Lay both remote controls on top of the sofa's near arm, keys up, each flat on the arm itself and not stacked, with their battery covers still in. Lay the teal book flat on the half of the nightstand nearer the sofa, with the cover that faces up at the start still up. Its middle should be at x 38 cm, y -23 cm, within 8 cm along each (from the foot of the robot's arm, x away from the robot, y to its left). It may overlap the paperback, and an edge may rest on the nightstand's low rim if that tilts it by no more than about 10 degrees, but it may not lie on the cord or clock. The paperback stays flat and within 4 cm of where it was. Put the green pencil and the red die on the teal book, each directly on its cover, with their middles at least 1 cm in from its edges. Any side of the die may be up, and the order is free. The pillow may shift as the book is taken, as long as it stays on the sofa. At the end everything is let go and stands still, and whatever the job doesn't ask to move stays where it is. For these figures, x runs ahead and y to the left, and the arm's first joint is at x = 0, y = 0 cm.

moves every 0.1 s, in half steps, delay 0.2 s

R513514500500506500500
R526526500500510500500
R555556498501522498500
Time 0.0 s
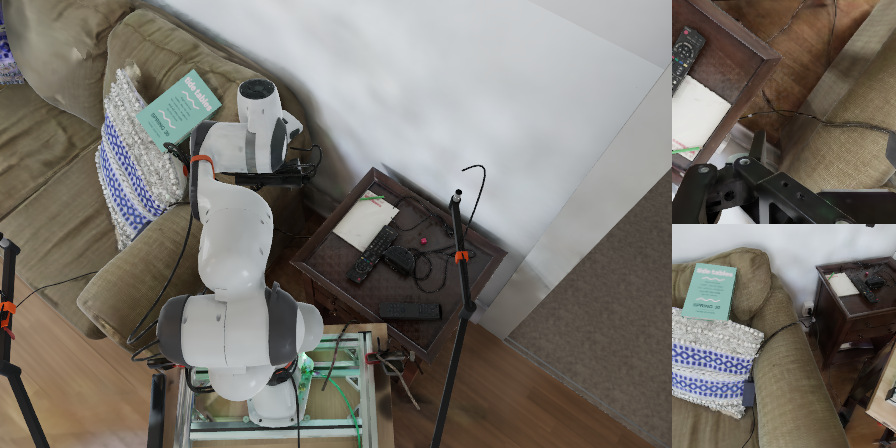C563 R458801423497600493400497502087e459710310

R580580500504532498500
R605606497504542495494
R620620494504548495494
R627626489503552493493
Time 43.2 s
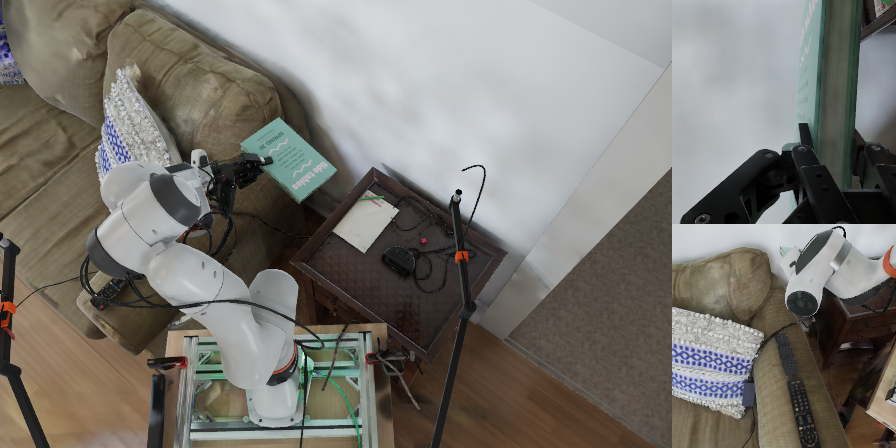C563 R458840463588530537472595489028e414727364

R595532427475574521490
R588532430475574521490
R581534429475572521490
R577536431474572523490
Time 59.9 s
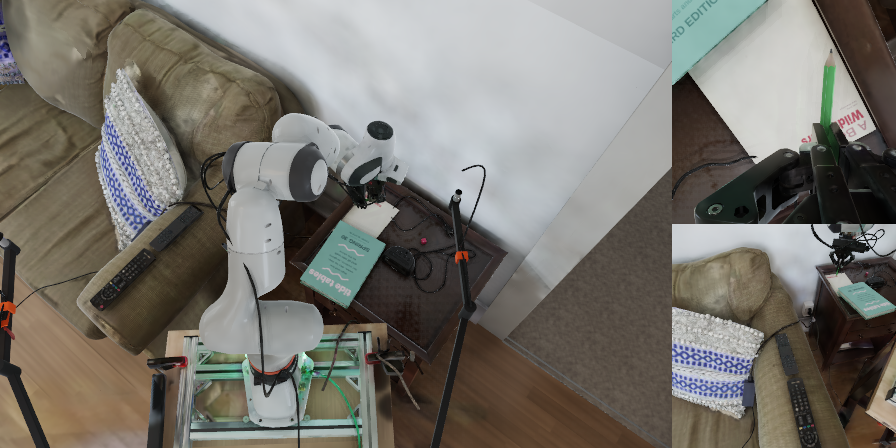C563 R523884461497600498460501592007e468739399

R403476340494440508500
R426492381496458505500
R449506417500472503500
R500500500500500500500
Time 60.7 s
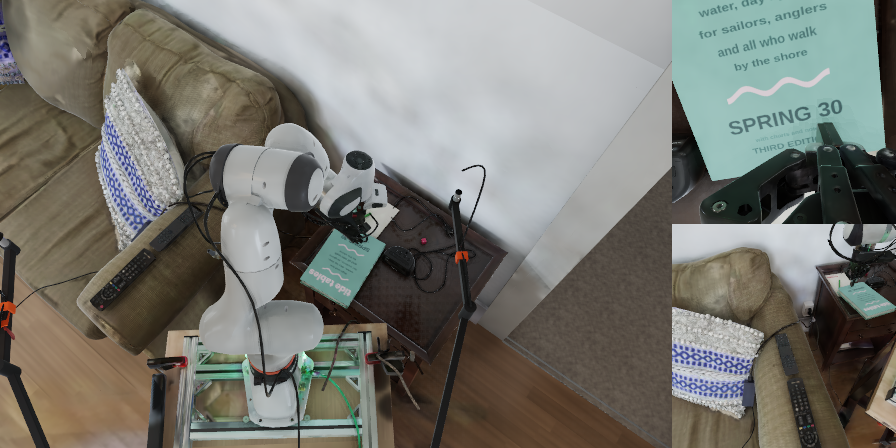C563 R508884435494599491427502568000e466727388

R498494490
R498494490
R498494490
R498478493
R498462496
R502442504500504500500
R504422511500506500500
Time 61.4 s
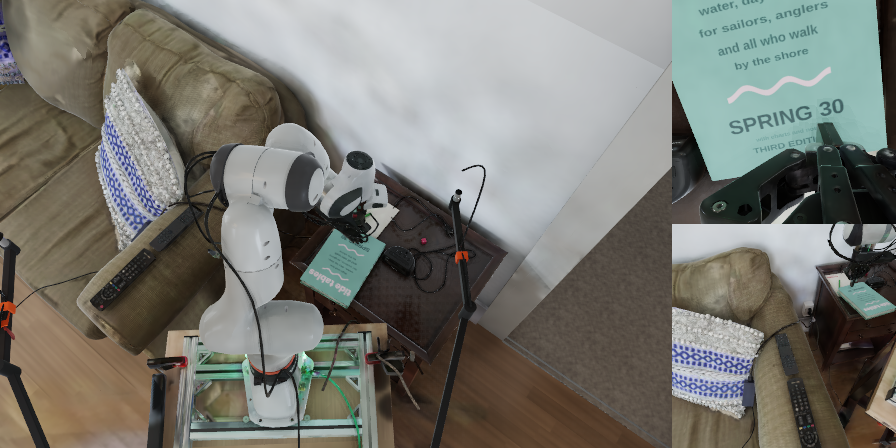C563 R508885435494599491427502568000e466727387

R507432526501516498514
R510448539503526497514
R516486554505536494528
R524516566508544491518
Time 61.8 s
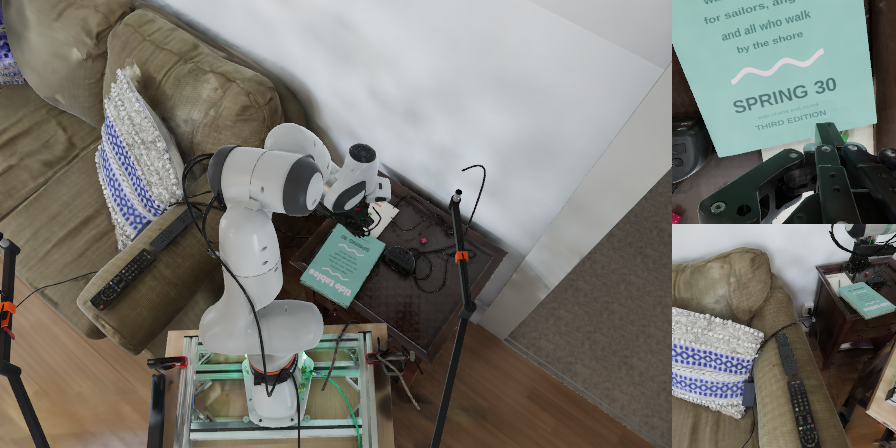C563 R510878438495600493430501572007e466725385

R523530560506542492523
R523538554505534491516
R515532538502522491507
R511522524501514493500
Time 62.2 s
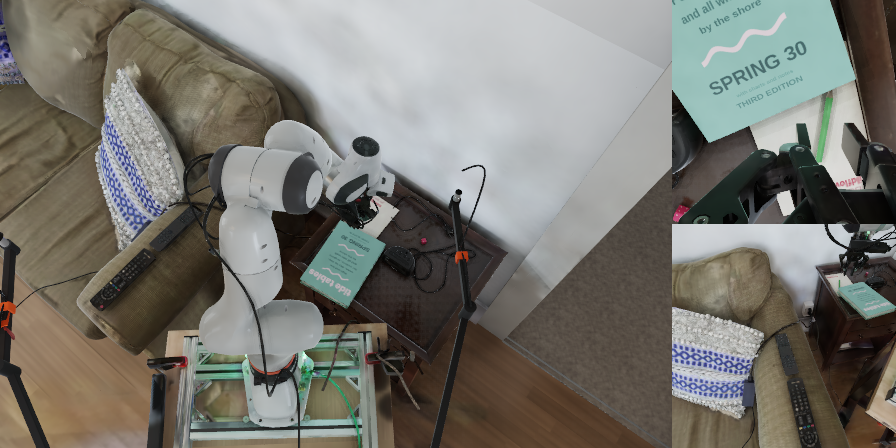C563 R513878447496600498446500584037e466727388

R506512515502508494500
R503504513503506497500
R501500511503506497500
R500500510503504497500
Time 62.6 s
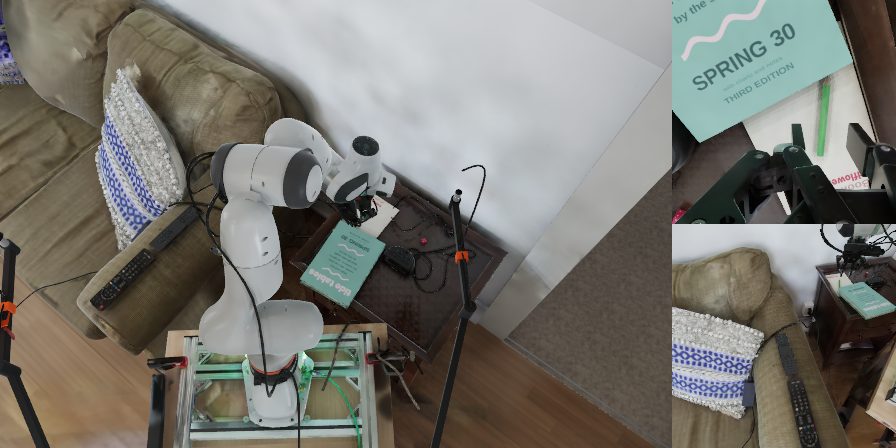C563 R515881449498600498450501586037e465730391

R499500507
R499502504
hold
hold
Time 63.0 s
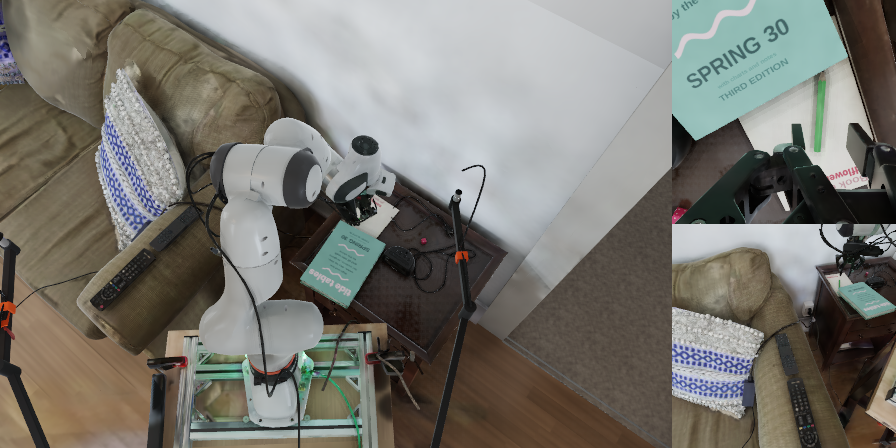C563 R515881450499600499451500587037e465730391

hold
hold
hold
hold
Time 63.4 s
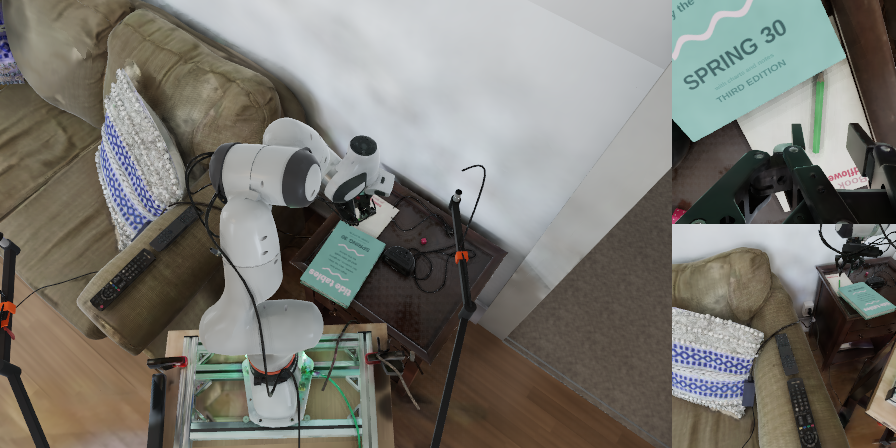C563 R515881450499600499451500587037e465731392

R502512501
R503526503
R502548504
R501568508
R502570507
R505566507
R508554506
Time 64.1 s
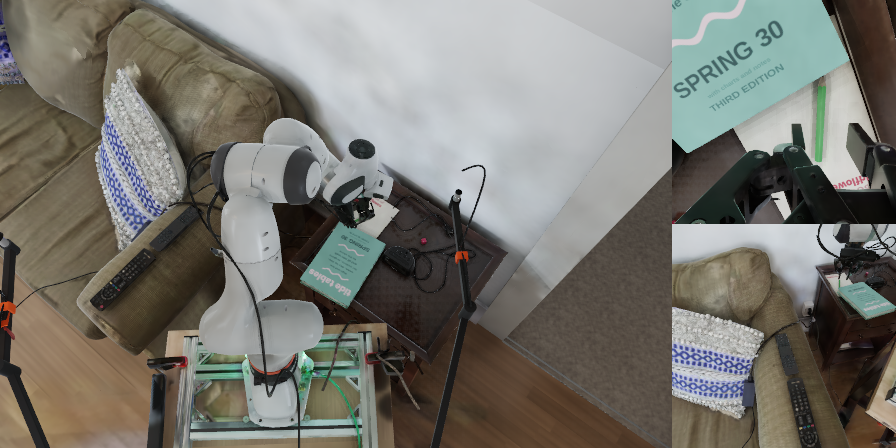C563 R514888450500600499453501588037e465735395

R507542508
R505530507
R504522508
R502516507
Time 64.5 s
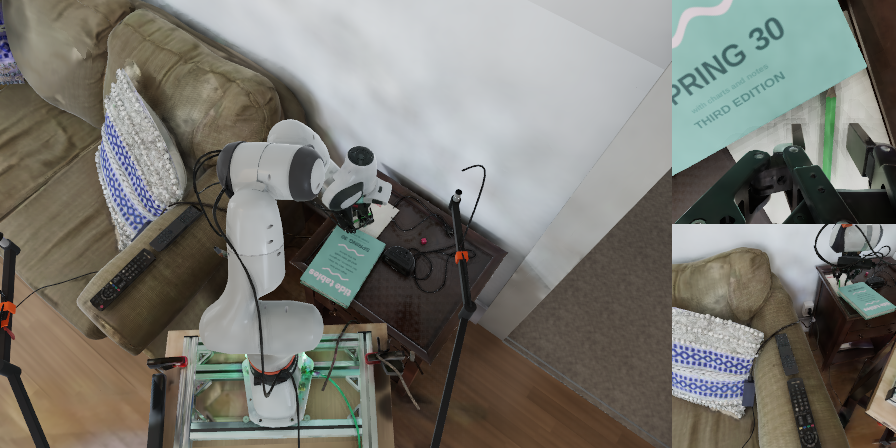C563 R515895450501600498453502588037e466740399

R501512506
R502508504
R502506504
R502506504
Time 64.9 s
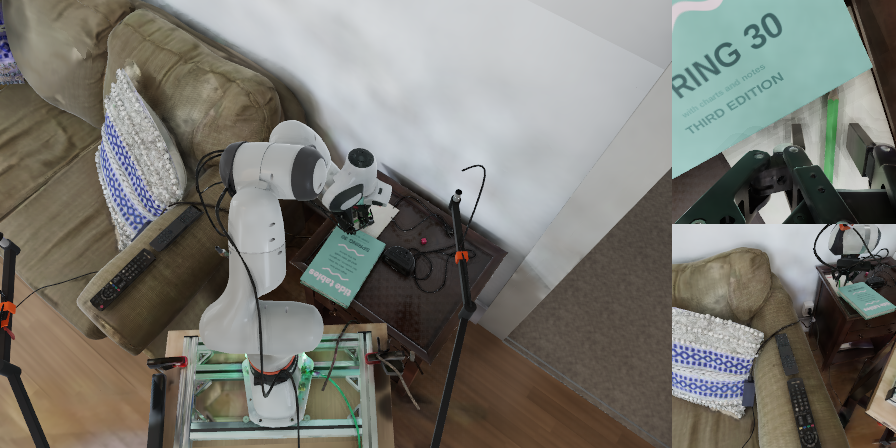C563 R515897450501600498453502588037e467742401

R502506504
R502506504
R502506504
R500506503
R500506503
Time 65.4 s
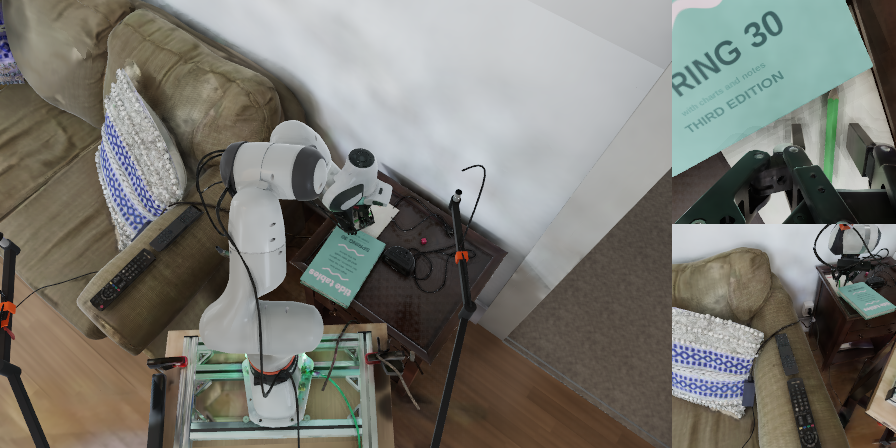C563 R515897451500600499452501588037e467742401

R500506503502498501462
R500506503502498501462
R500506500502498501464
R503506493500498500475
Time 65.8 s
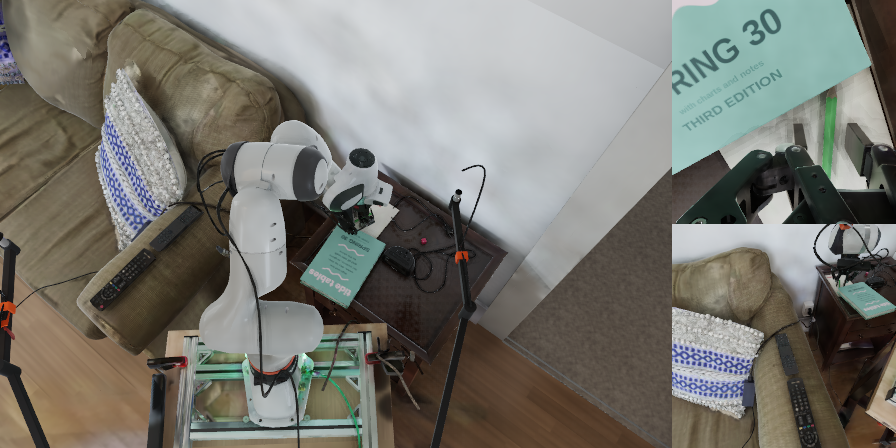C563 R515897452500600499452501588025e468742400

R503508490499498502485
R504508488499498502493
R504508488499498502493
R504506488499498502493
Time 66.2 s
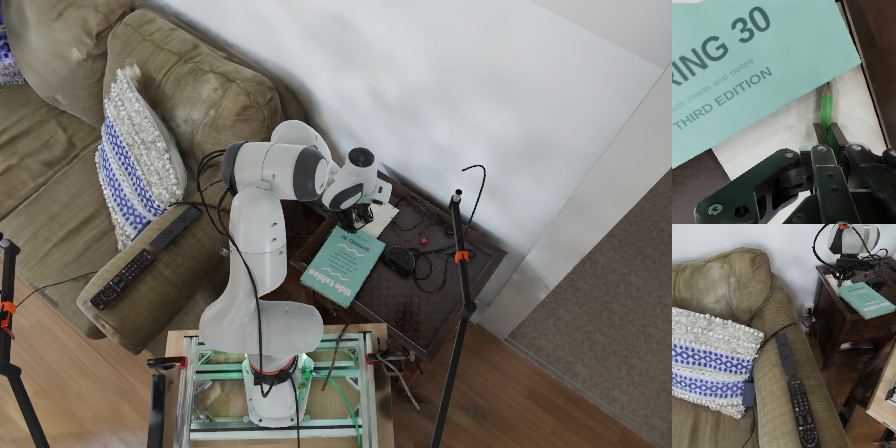C563 R515897452500600500452500588006e468742400

R504506488
R504506488
R508488493
R513470500
R514436501
R510402503
R488390477495488506493
R462388451492480509493
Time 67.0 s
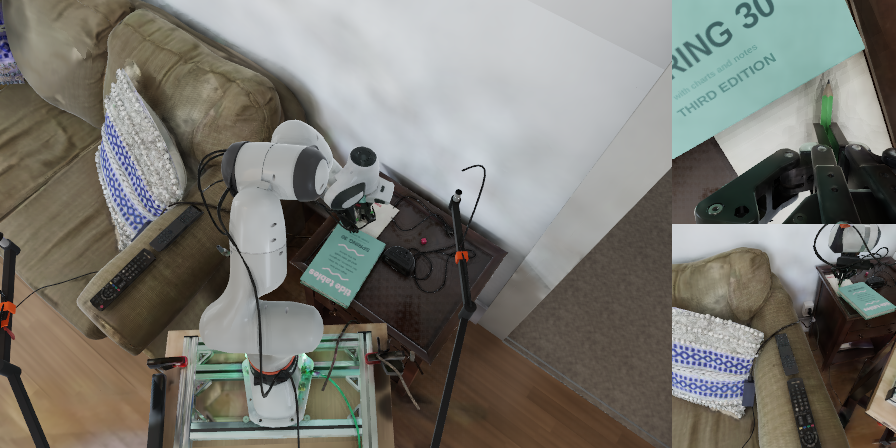C563 R518894453502600501452500588006e468739399

R432408399487466513493
R411426356486454514493
R407452342485452516493
R408470343486456514493
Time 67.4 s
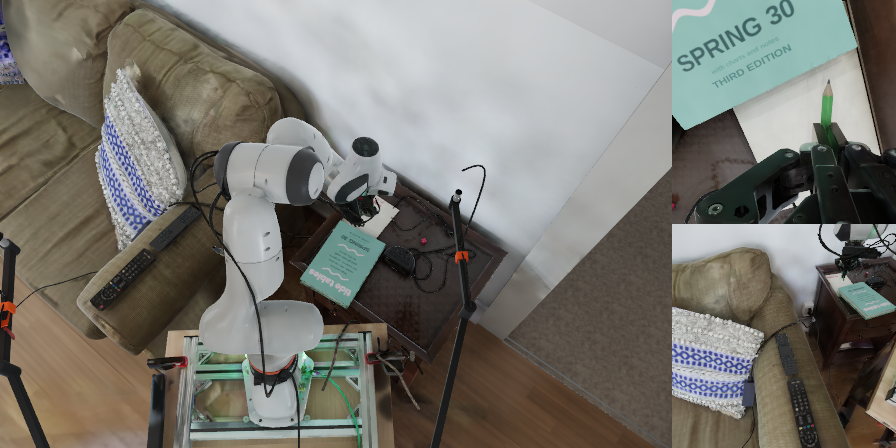C563 R516884449500600498444501583006e466732393

R431492382491466511493
R450510419495476506493
R467518452499486504493
R476524473500492503493
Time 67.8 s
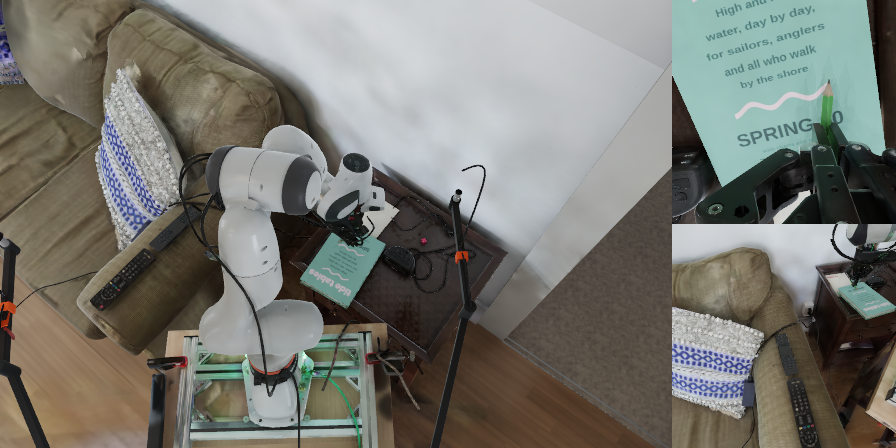C563 R505883429495599490428503570006e465725385

R486520486
R493518489
R496514492
R497510495
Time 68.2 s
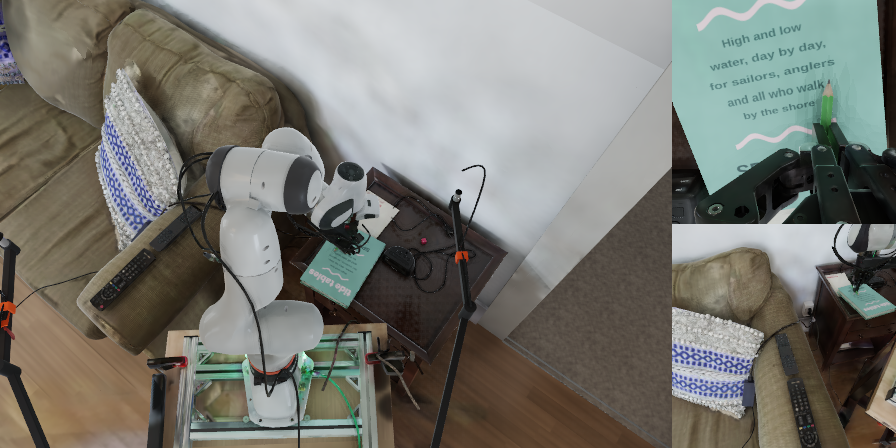C563 R502887426494599490427503568006e465725386

R497504497
hold
hold
hold
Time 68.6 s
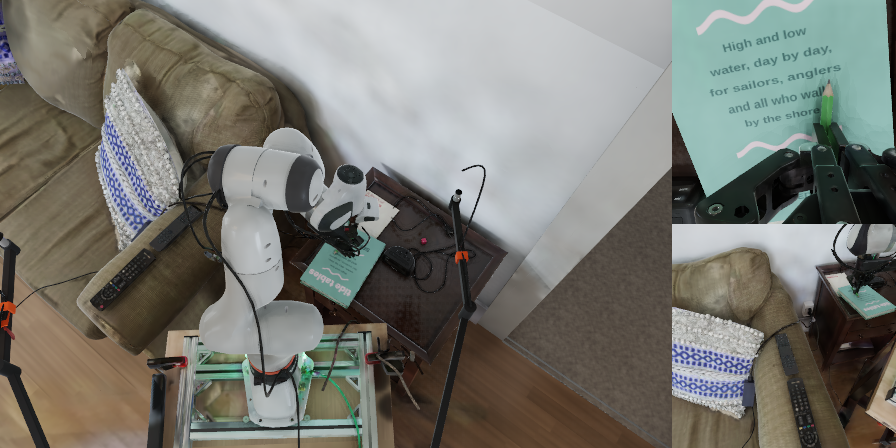C563 R502888425495599490426503568006e466726387

hold
hold
hold
hold
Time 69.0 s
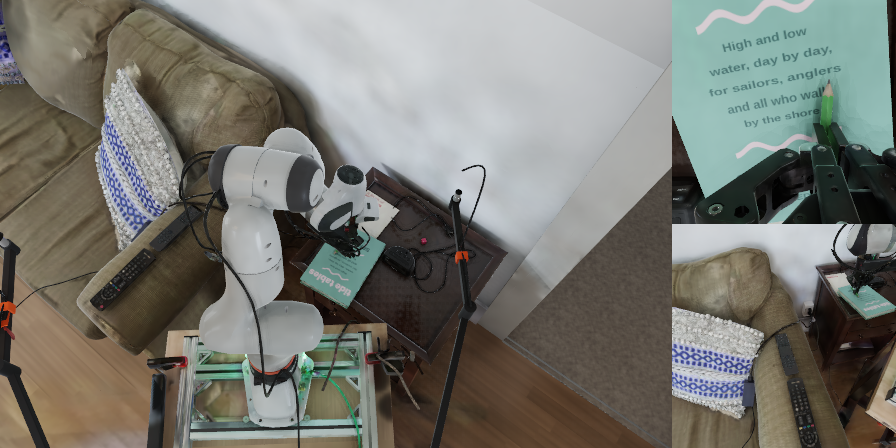C563 R502888425494599490426502567006e466726387

hold
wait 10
R498500496
R498500496499500502518
R498500496499500502518
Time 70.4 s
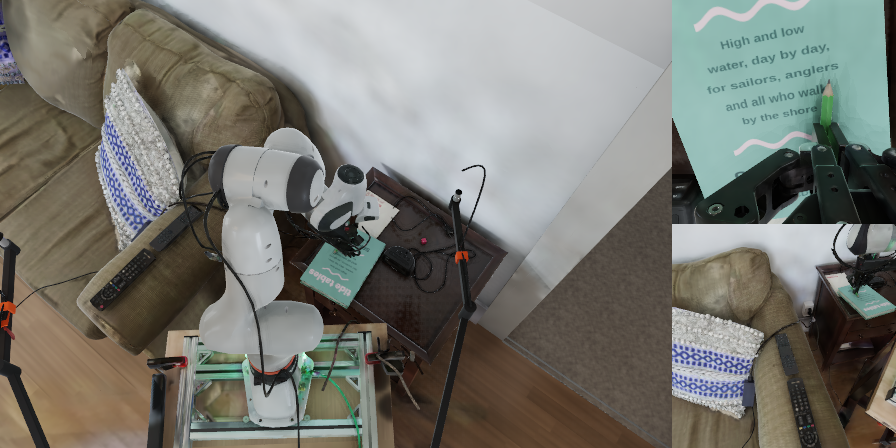C563 R502888426494599491426502567006e466726387

R498500496499500502518
R498500496500500500509
R500482497
R503466500
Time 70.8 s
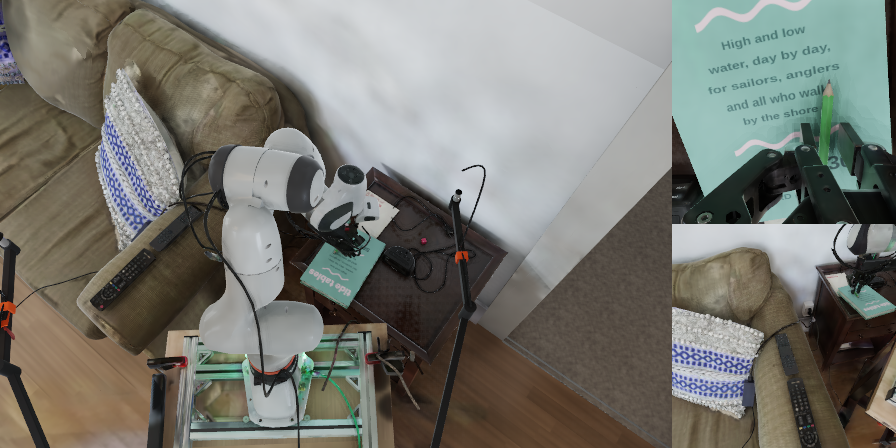C563 R502888426494599490426502567025e466726386

R516442503500496500500
R527422501497492500500
R553430502497480500500
R574446504497472500500
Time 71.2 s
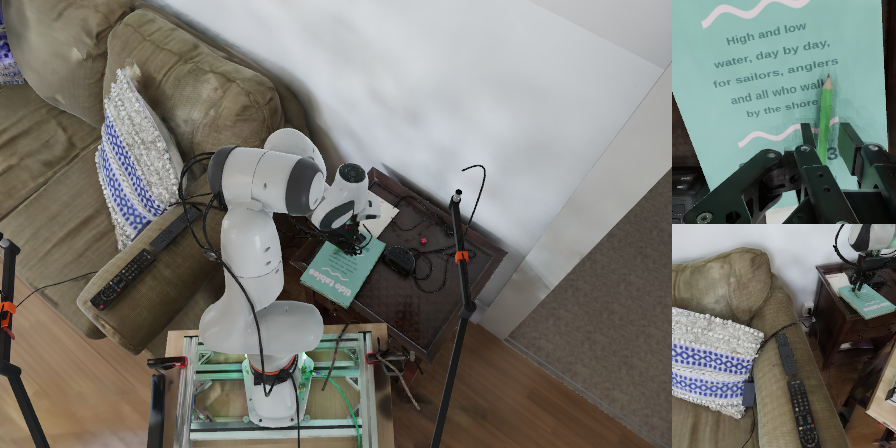C563 R504884426494599491425501566025e467724384

R609472508496456502509
R641494514494442501509
R667510517494434501510
R680524519493430499500
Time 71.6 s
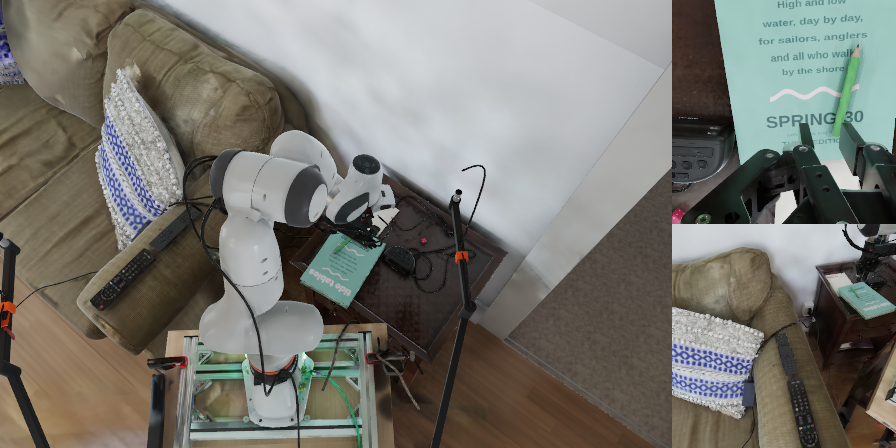C563 R516875428494600492414499551034e471721379

R682540523491430498500
R678550528488430498500
R663554531488434498500
R650554531490440500500
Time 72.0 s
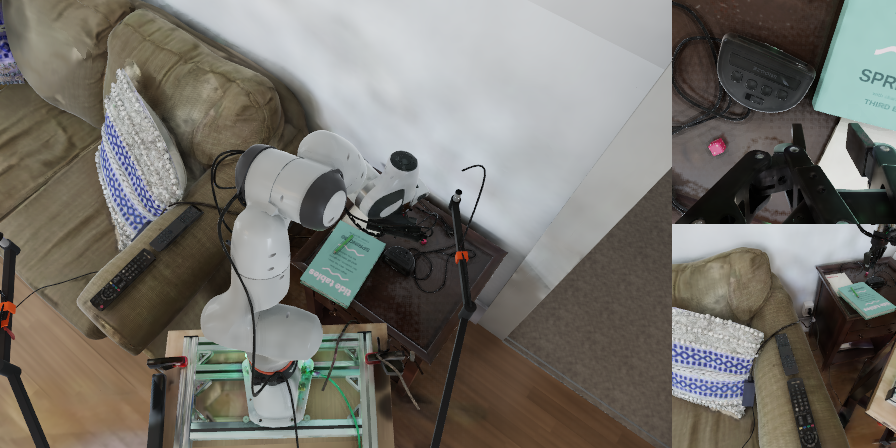C563 R542875429497600492402499519037e480726382

R618550529490452500500
R592542523491462498500
R556534520491476498500
R530528517493484499500
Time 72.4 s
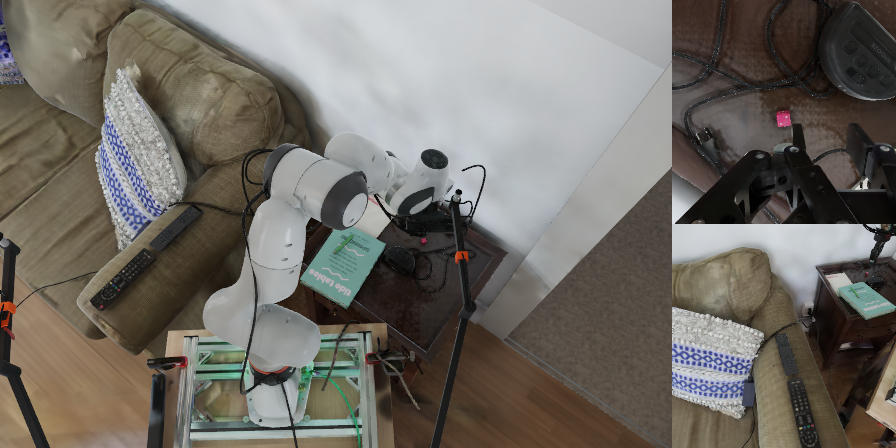C563 R561879431500600490400500494037e489734387

R516522513493490499500
R510518510493494499500
R511518506493496499500
R509518505493496499500
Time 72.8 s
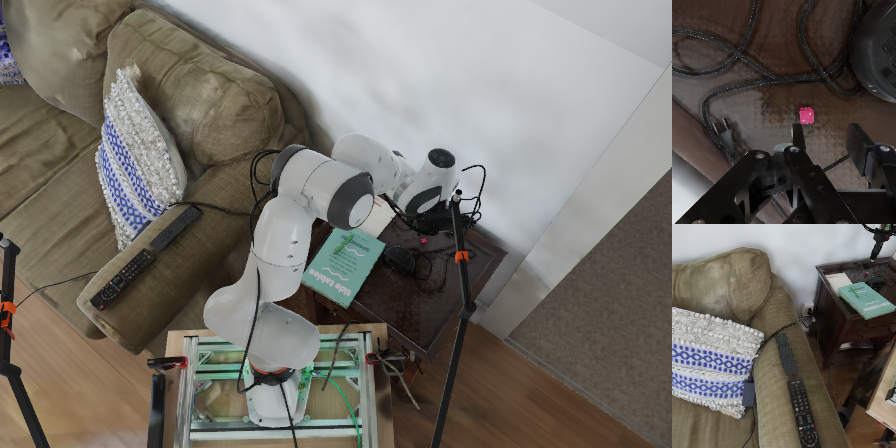C563 R563880433501600490401500490037e492737389

R509516505493498499500
R507514503
R506508502
hold
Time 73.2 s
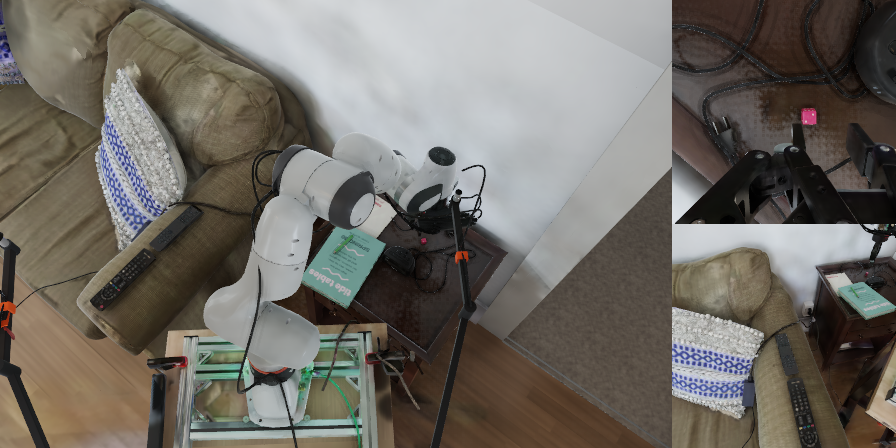C563 R564881433501599488401499487037e492738390

hold
R498494499
R496494499
R496496499
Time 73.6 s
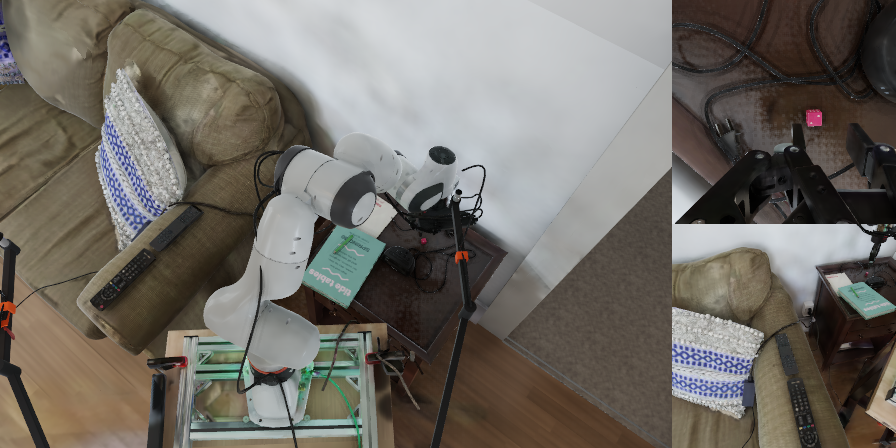C563 R565883433501599486401499487037e493740391

R496496499
R496496499
R496496499
R496496499
R496496499
R496496499
R496496499
R496496499
R497496497
R497498497
R497498497
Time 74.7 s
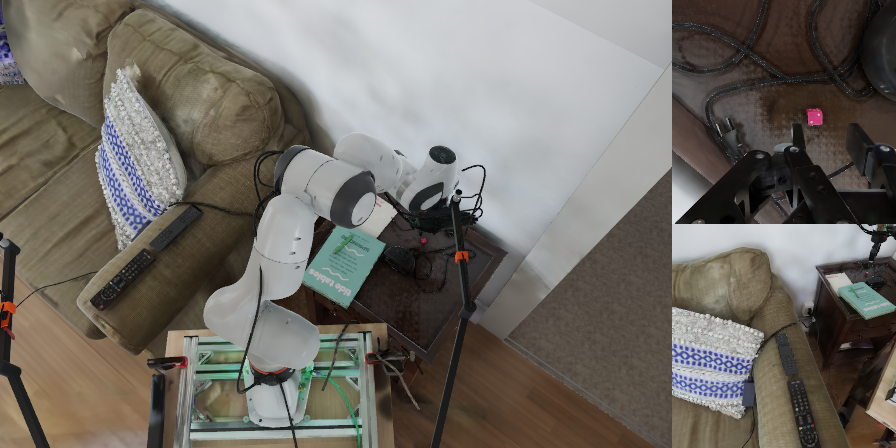C563 R565882433501599487401499488037e493740391

R497500497
hold
hold
hold
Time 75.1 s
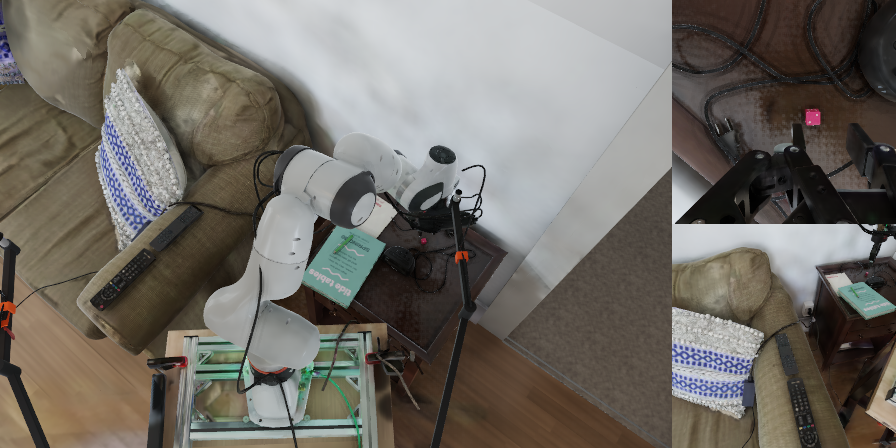C563 R565882433501599487401499488037e493739390

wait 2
R502514501501494498500
R502528501501488498500
R502552501503482500500
R507572501504476498500
R516578500504480498500
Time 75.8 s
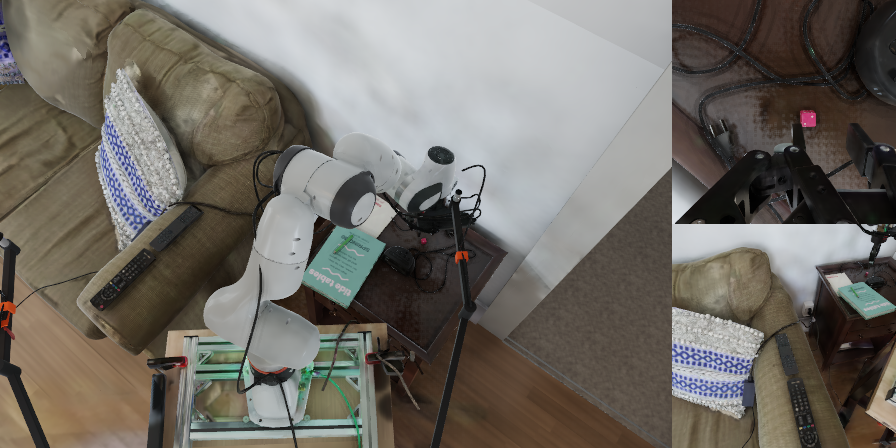C563 R563883433500599486401498486037e493740390

R521578496503486497500
R523568498503490497500
R523558503503492497500
R524546509503494497500
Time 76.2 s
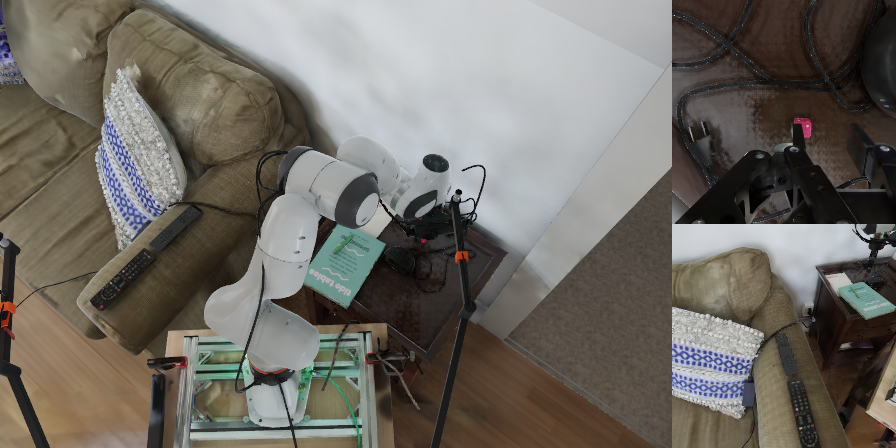C563 R562892431501599486402498479037e495743392

R525540510504496498500
R527532511505496497500
R527528511505496497500
R525524510504496498500
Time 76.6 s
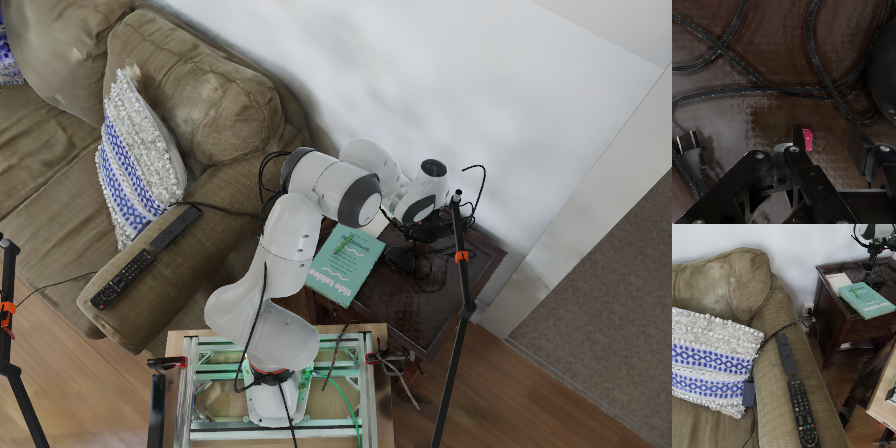C563 R562895431501599486402498478037e496745393

R522524510
R522524510
R521524509
R519524508
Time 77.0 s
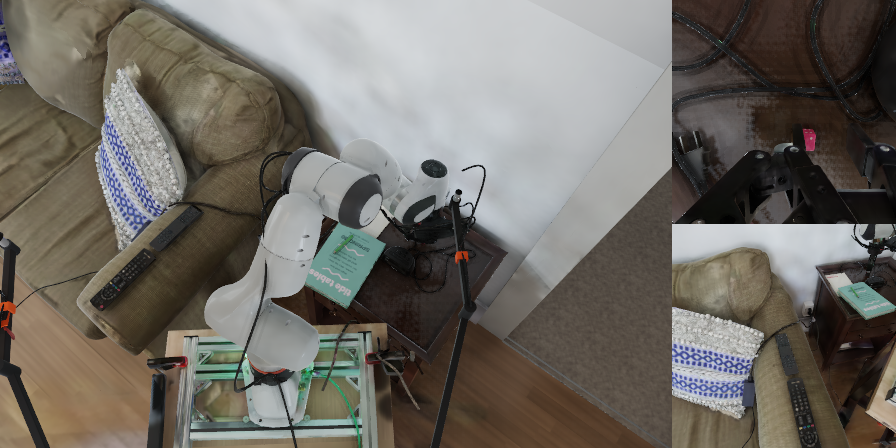C563 R562895431501599486403498478037e497746393

R511522506
R503518505
R501506506
R501496506
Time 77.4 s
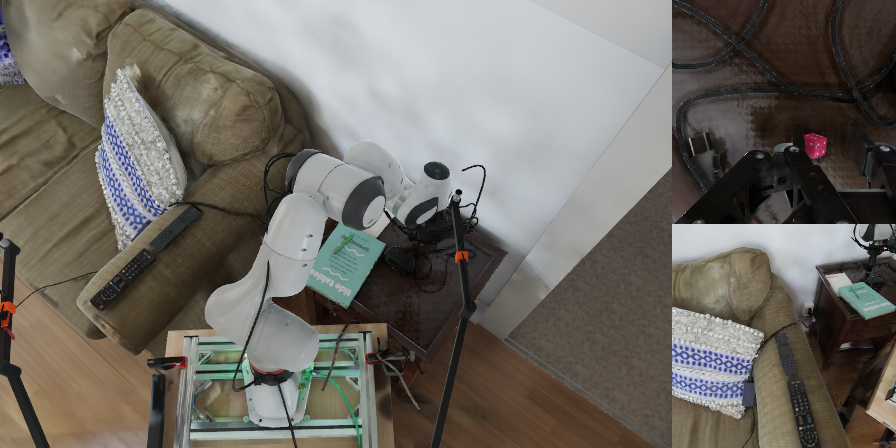C563 R565899432502599487403499476037e498748394

R499496502
R498496499
R498496499
R498496499
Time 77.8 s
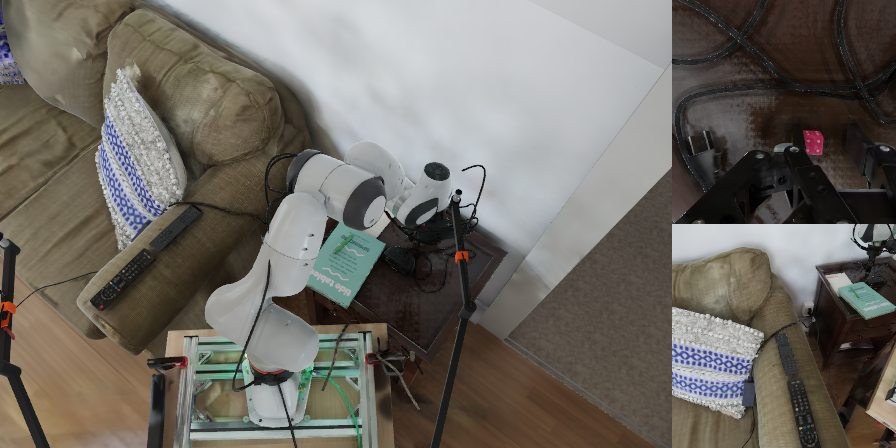C563 R565899433502599488403499476037e498749394

R498496499500500500463
R498496499500500500463
R497496497500500500465
R497498495498500499476
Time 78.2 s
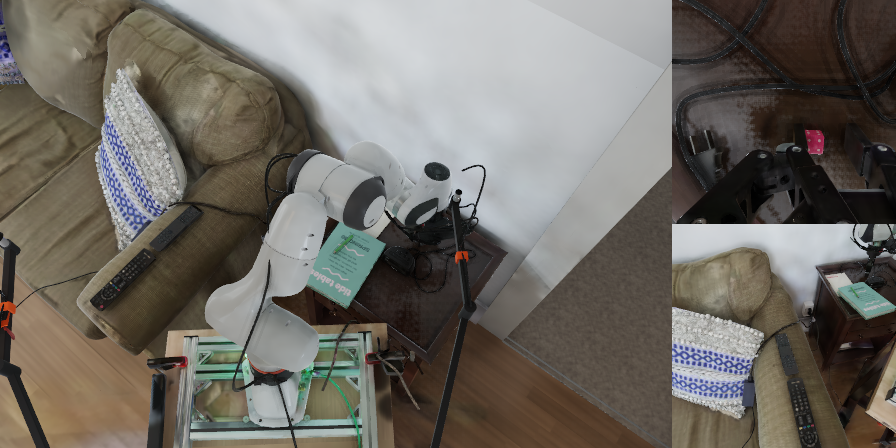C563 R565898433502599488403499476024e498749394

R497498495498500499485
R497498495498500499486
R497498495498500499486
R497498495
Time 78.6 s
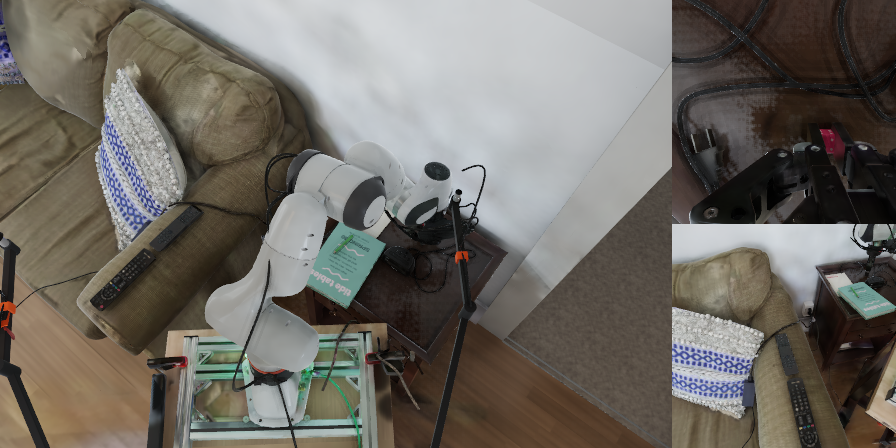C563 R565898433502599488403499476014e498749394

R497498495
R497498495
R497498495
R498498496
R498498496
R498498496
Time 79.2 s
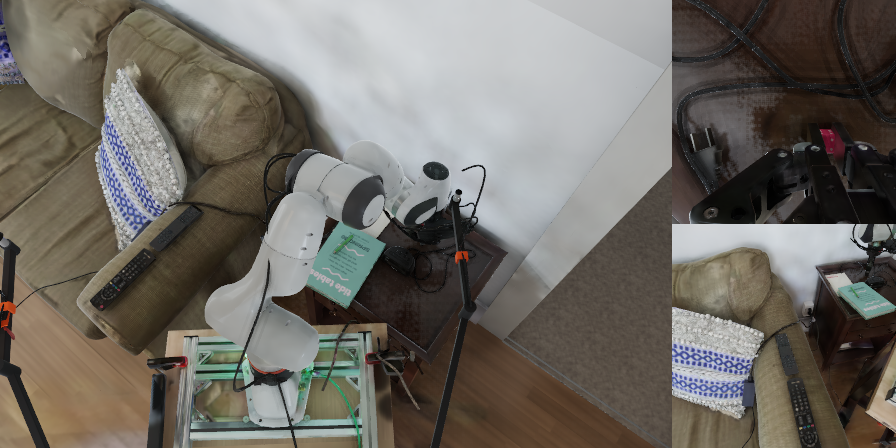C563 R565898433503599488403500476014e498749395

hold
hold
hold
hold
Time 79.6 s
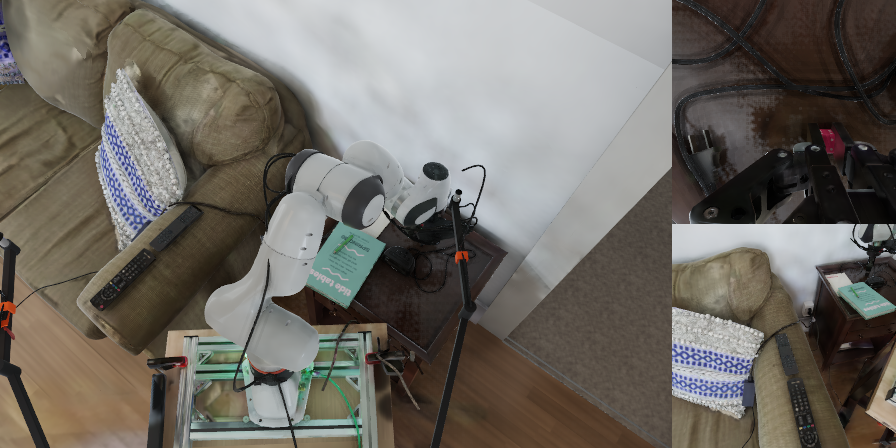C563 R565898432503599488403500476013e497748394

hold
R500480503
R499462504
R491430508
R481402511
R444396499496500505490
R410402487492500507490
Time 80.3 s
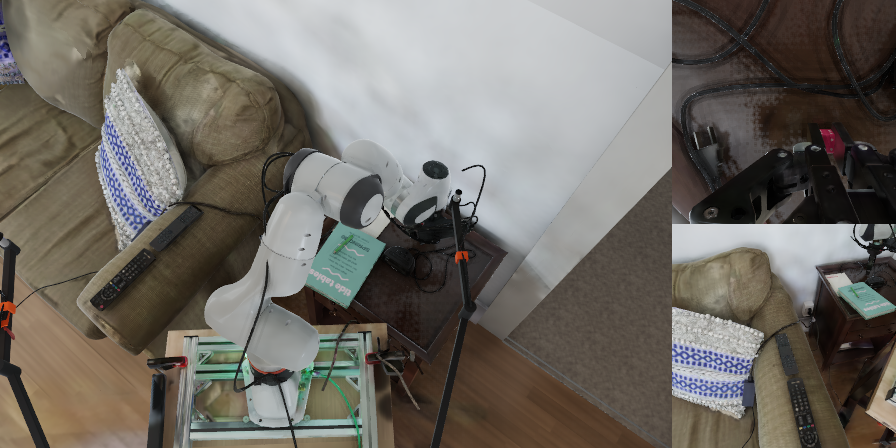C563 R565895433504599488403501476014e496746393

R372420471491500508490
R345434462488500508490
R333454455488500508490
R330468453489500507490
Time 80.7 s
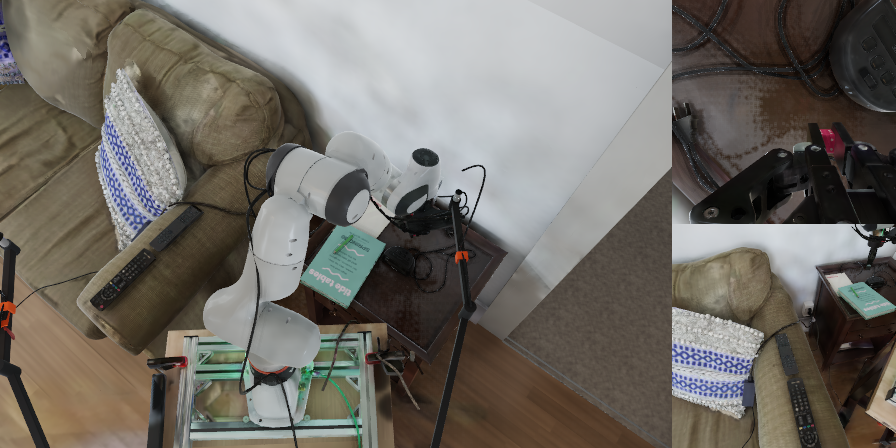C563 R550883432501599485403497477014e487735389

R353482456491500505490
R378492460492500504490
R426506471
R464520481
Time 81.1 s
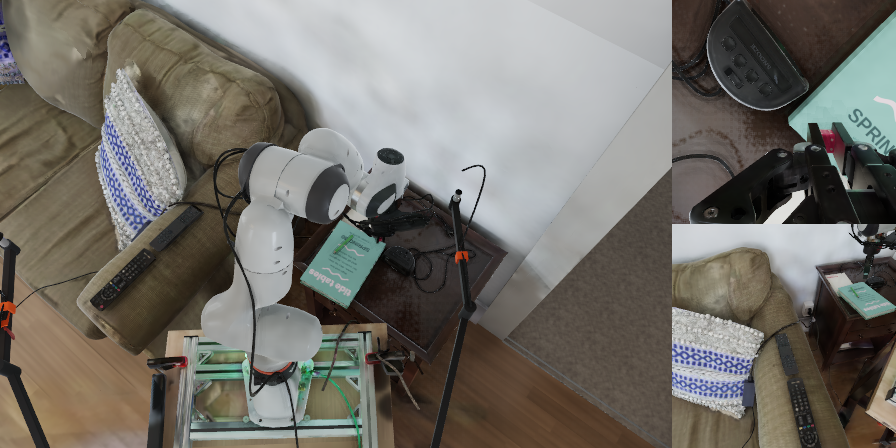C563 R524882425496598479403491477014e478727385

R492526491
R504530498
R507528508
R509526515
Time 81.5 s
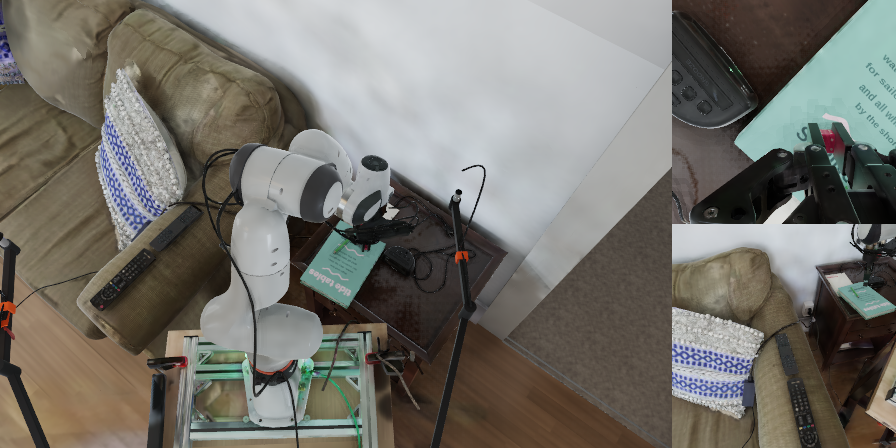C563 R519884420496597477403491477014e475726385

R509524518
R509522520
R511516522
R511512522
